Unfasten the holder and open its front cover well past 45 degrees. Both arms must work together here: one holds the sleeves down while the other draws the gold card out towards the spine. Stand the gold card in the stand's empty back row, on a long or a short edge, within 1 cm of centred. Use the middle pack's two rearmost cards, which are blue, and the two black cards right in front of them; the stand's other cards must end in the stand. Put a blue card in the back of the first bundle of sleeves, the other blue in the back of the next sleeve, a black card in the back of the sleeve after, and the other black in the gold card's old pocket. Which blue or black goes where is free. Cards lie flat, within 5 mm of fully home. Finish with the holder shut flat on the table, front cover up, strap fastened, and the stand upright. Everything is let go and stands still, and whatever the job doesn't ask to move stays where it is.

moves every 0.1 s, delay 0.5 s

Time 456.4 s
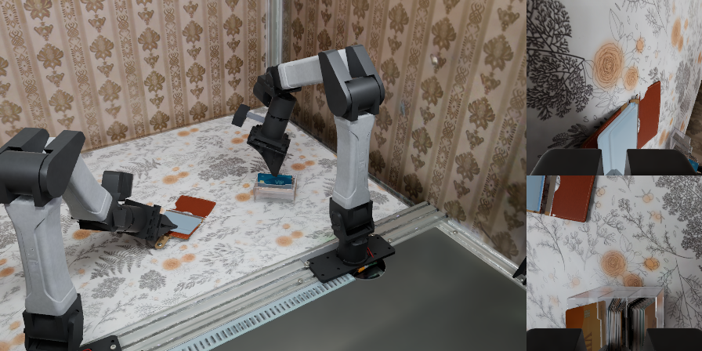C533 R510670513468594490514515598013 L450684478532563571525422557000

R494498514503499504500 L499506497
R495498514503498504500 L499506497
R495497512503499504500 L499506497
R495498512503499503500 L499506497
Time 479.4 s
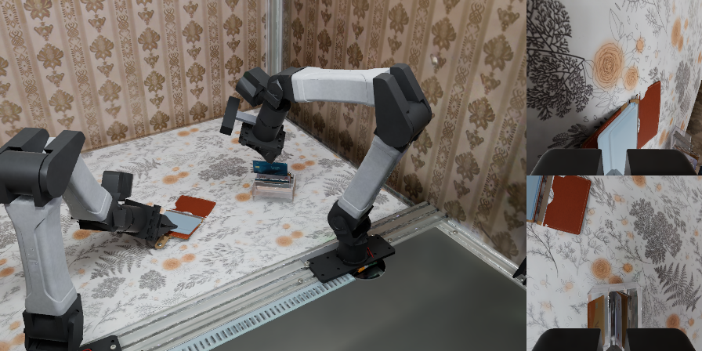C533 R507656505472588537514465593000 L450684478532563571525422557000

R465497507485504505500 L499506497
R462504503481504505500 L499506497
R460509502477505506500 L499506497
R457512503475506507500 L499506497
R456515504473507508500 L499506497
R455517503472507508500 L499506497
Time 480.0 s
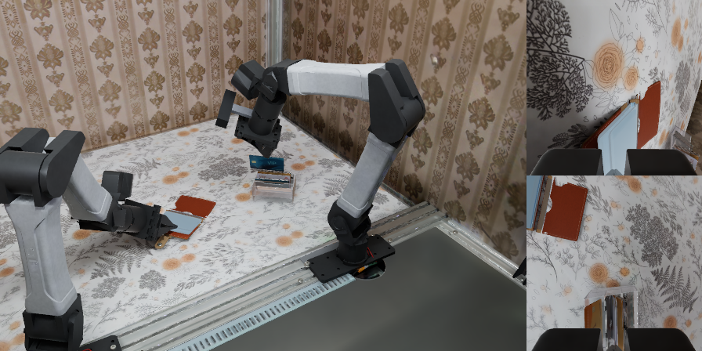C533 R505653506472589536515467593000 L450684478532563571525422557000

R468515500478505506500 L499506497
R469514500478505507500 L499506497
R468514500476506507500 L499506497
R473513502481505506500 L499506497
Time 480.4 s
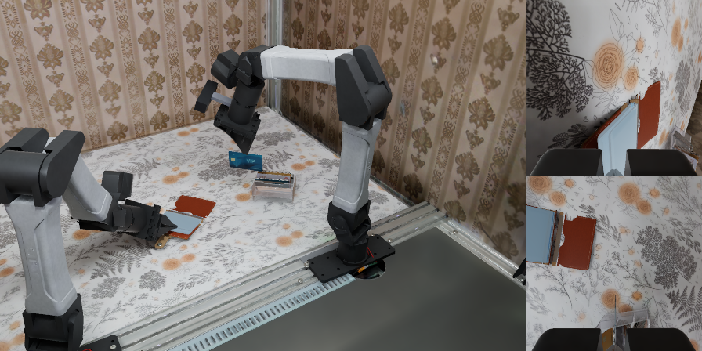C533 R490652509469593519521488597000 L450684478532563571525422557000

R477517501483504504500 L499506497
R479516499485503503500 L499506497
R481514502489503503500 L499506497
R484516501489503502500 L499506497
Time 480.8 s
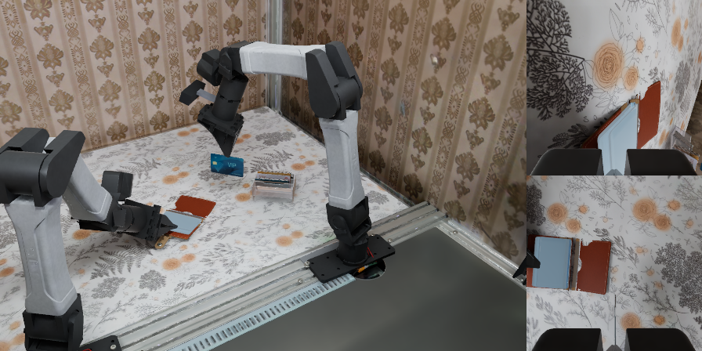C533 R479654510465594501526509596000 L450684478532563571525422557000

R486516501489503501500 L499506497
R485517502489502501500 L499506497
R491516500491502500500 L499506497
R492516500491502500500 L499506497
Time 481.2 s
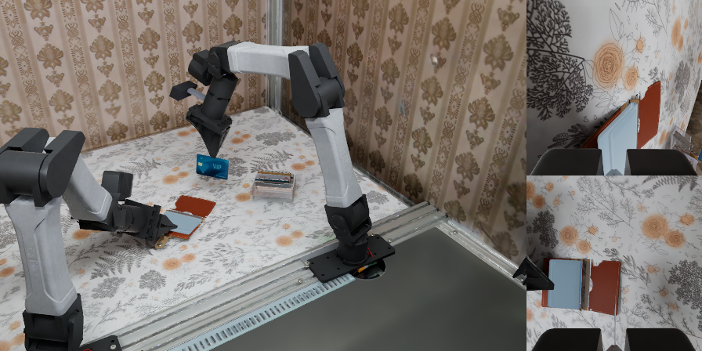C533 R471656511460591491529522593000 L450684478532563571525422557000

R492514500492502500500 L499506497
R491515501492501501500 L499506497
R492516501491501500500 L499506497
R492516501491501500500 L499506497
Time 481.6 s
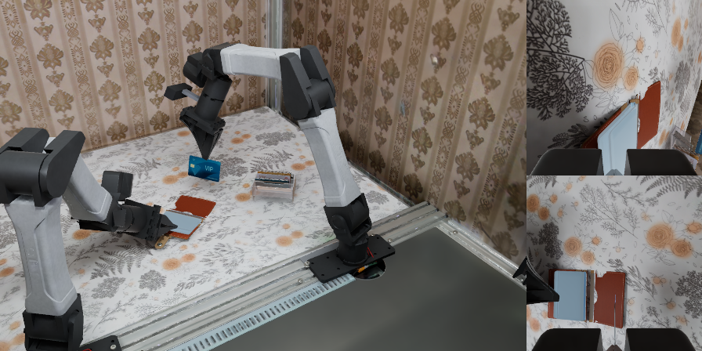C533 R466658512458590486530528591000 L450684478532563571525422557000

R493516501492501500500 L499506497
R496514500493501500500 L499506497
R498513500494501499500 L499506497
R499512500495501499500 L499506497
